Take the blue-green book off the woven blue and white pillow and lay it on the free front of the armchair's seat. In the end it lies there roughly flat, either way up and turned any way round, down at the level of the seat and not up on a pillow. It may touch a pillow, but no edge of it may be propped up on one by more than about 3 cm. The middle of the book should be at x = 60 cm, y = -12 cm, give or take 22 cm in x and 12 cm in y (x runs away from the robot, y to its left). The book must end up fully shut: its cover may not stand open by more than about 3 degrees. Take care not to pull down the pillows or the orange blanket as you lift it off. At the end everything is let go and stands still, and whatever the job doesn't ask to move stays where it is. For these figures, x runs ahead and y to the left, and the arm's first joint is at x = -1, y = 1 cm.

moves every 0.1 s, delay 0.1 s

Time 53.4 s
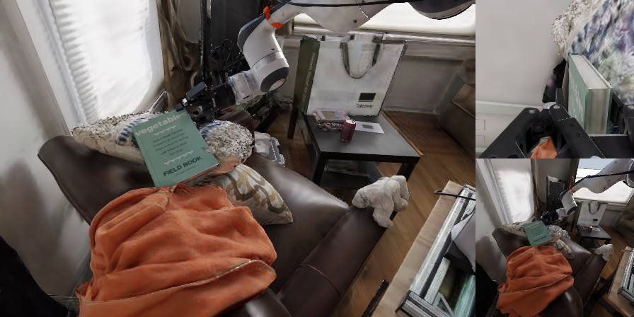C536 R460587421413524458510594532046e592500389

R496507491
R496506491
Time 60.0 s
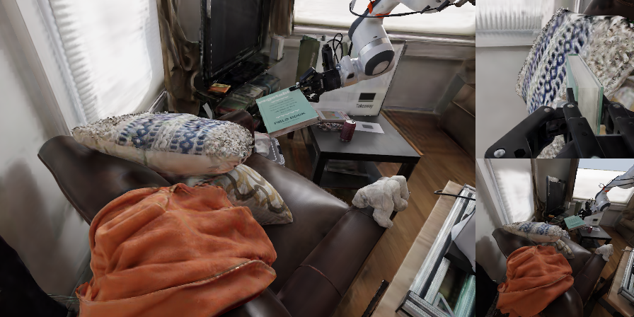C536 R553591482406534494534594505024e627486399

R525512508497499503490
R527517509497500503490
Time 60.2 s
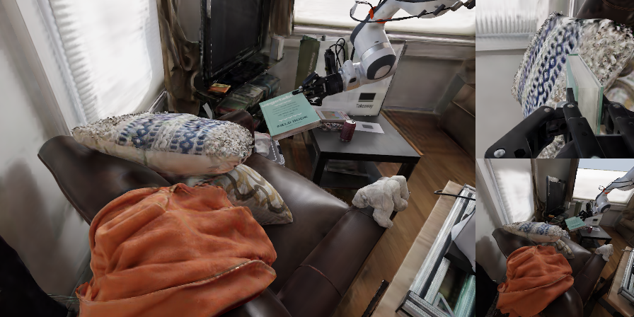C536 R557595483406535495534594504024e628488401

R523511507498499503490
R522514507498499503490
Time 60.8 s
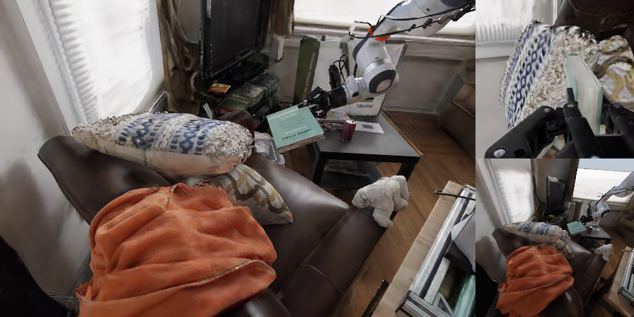C536 R565611487407537498537593500024e630497407

R515519508498500504490
R516523509498501504490
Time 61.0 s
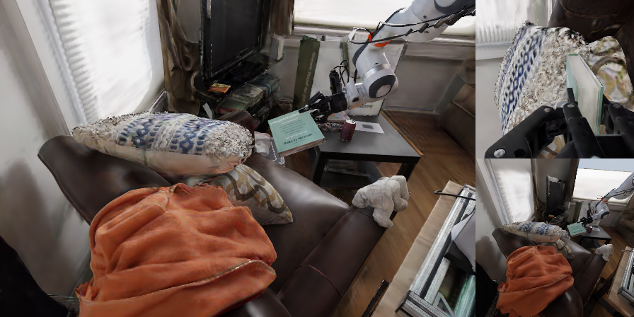C536 R567616488407537498537593499024e630501409

R513515508499501504490
R512518508499501504490
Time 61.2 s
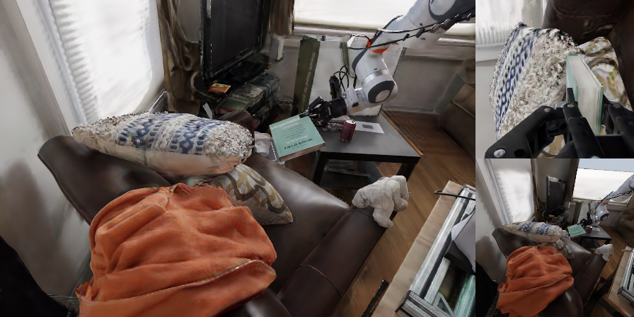C536 R569622488407538498538593498024e631505411

R511520509499501504490
R512525510499502504490
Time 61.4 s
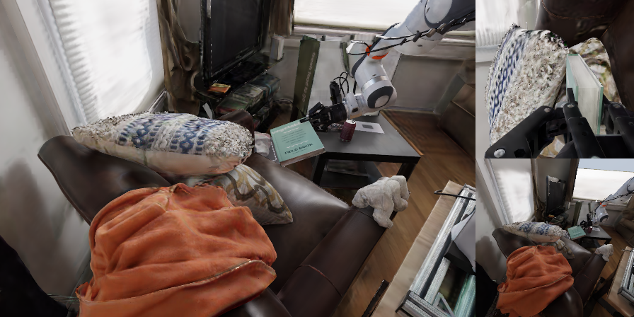C536 R570627489407538499538593498024e631509413

R510517509499502504490
R510521509499502504490
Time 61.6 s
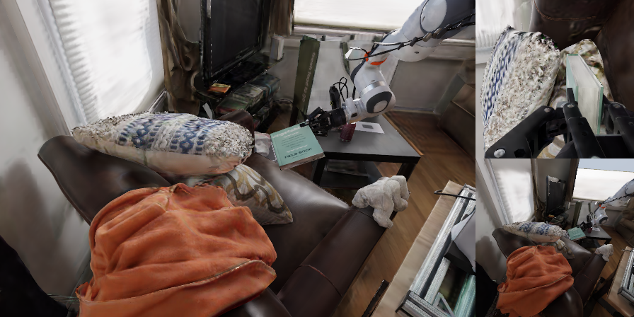C536 R572633489407538499538593497024e631513414

R509523509499501504490
R509528510500502504490
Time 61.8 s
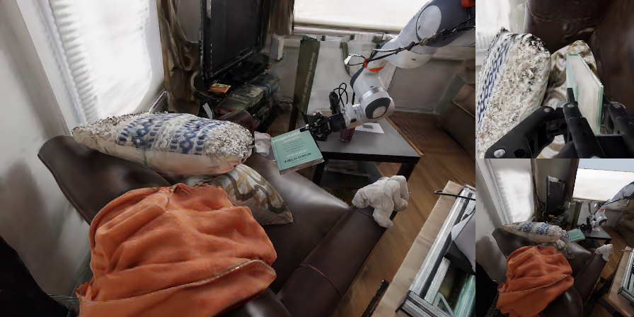C536 R573638489407538500538593496024e632518416

R508520510500501504490
R507523509500501504490
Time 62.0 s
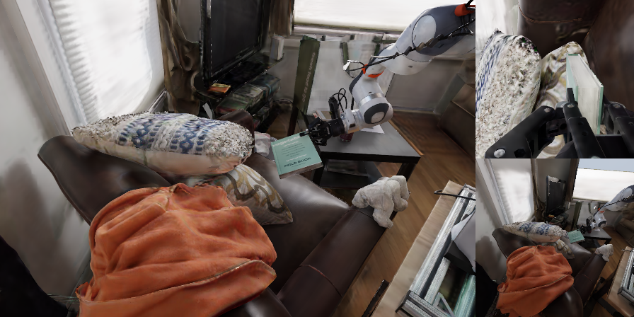C536 R573644490407538500538593495024e632523417

R506525510500502503490
R506529510500502503490
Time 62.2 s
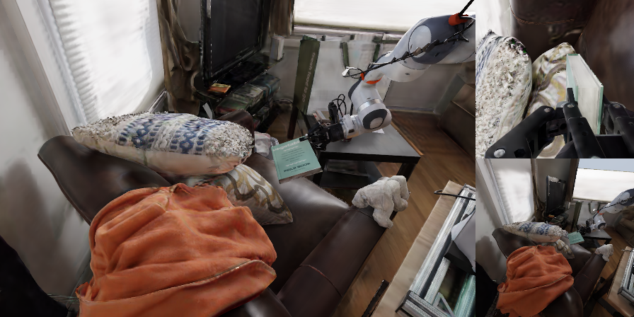C536 R574650490407538500538593495024e633528417

R505521510500502503490
R504523510500501503490
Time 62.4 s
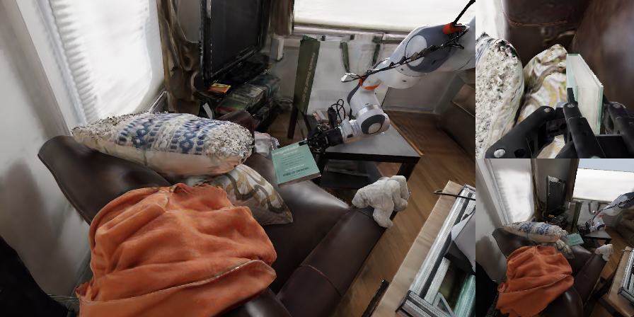C536 R575656490407538501538592494024e633533418

R504524510500502503490
R503524511500502503490
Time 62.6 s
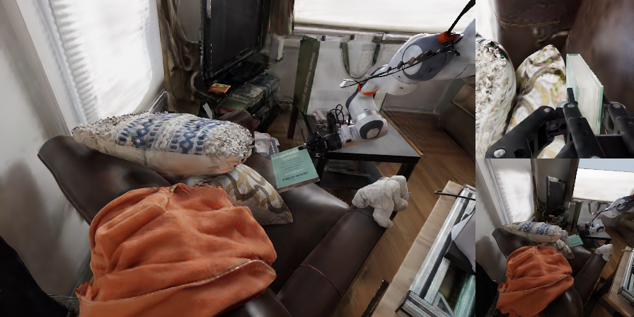C536 R575661490408538501538592494024e633538418

R503522510500502504490
R504515508
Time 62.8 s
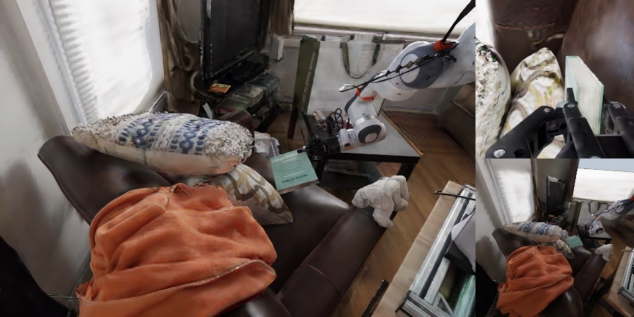C536 R575665490407537503537593493024e633543418

R504514506
R503512504
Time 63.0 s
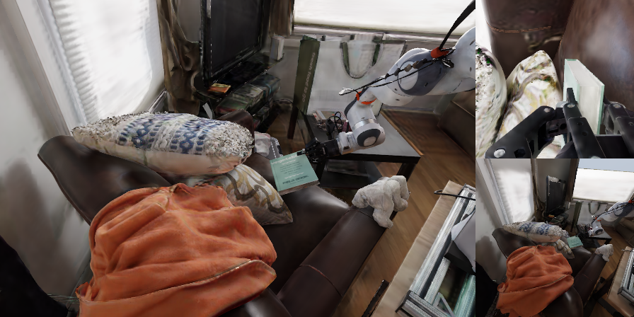C536 R575669491407537503537593493024e634548417

R501510504
R500508503
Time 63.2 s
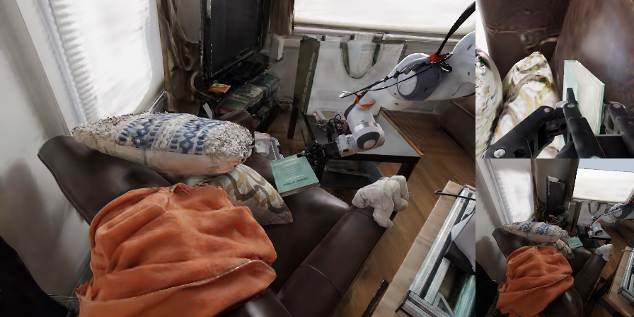C536 R576672491407537504537593494024e635551417

R500506503
R500504502
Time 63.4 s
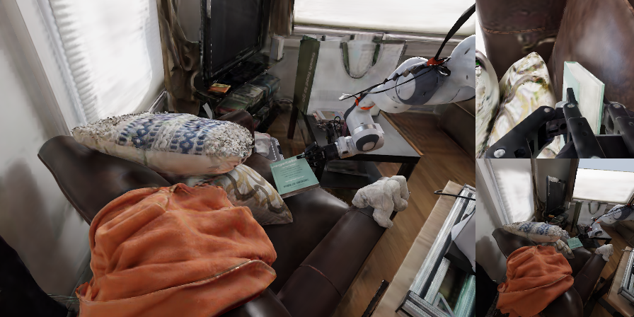C536 R576674491407537504536593494024e635554416

R500504502498500501490
R500504502
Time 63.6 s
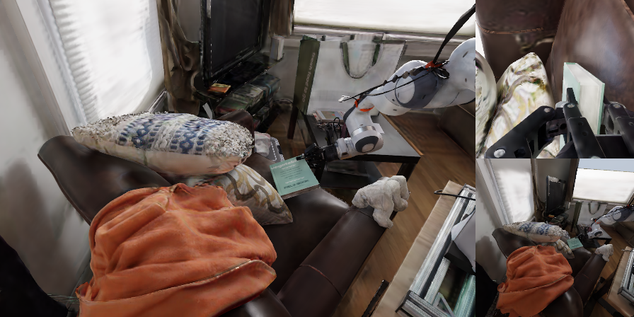C536 R576675492407537504536593494024e635556416

R500503502
R500499502
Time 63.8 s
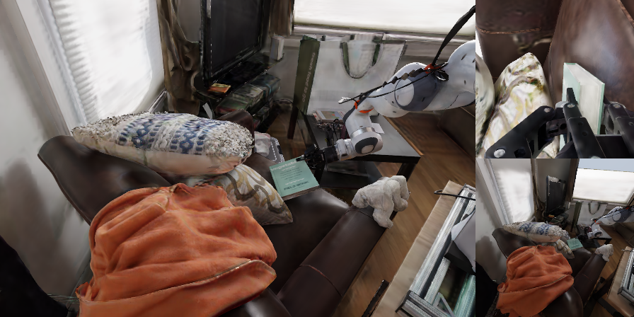C536 R576677492407537504537593494024e635557415

R500497502
R500497501497500502490
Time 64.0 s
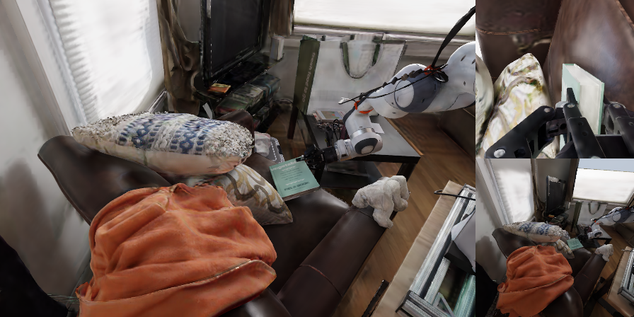C536 R576677492407537504536593495024e635558415

R500496501497500502490
R500496501497500502490
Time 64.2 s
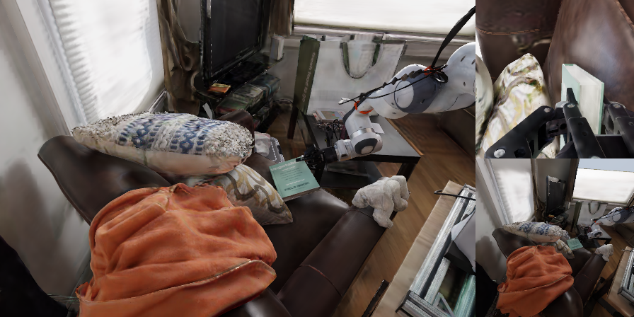C536 R576678492407537504536593495024e635558415

R500496500
R500495500
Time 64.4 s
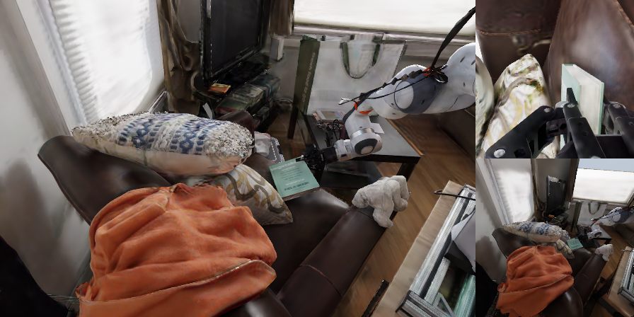C536 R575678492407536504536593494024e635559415

R501495500
R501495499
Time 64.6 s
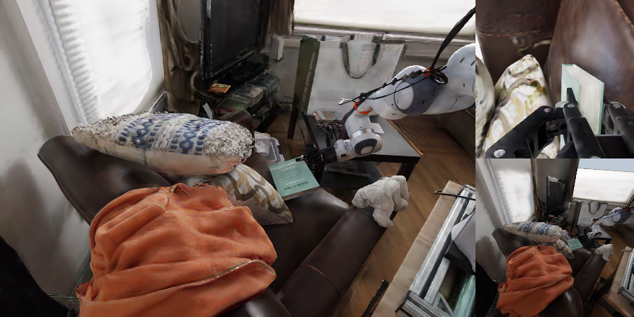C536 R575678492407536504536593493024e635559415

R501495499
R501495499
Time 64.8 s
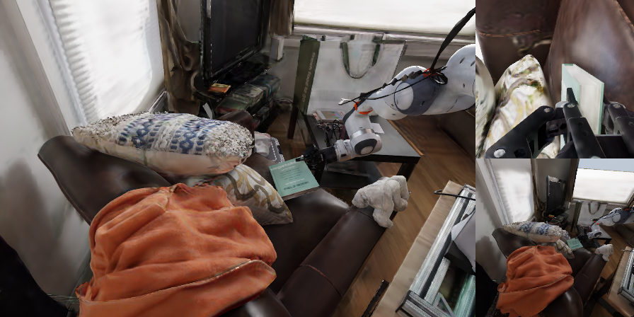C536 R575678492407536504536593492024e635559415

R501495500
R500496500
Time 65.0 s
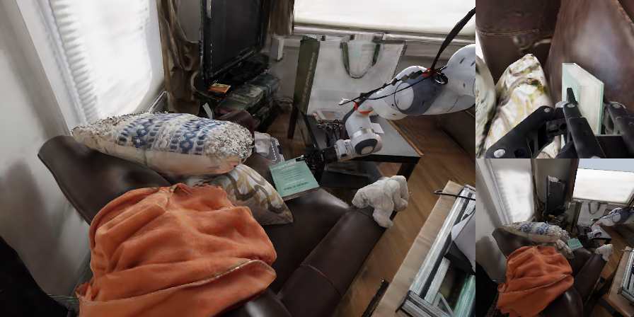C536 R576677492407536503535593492024e636559415

R500497500
R499498500
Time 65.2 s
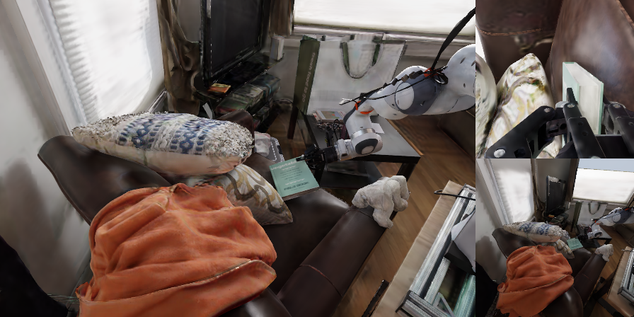C536 R576677492406535503535593492024e636559415

hold
hold
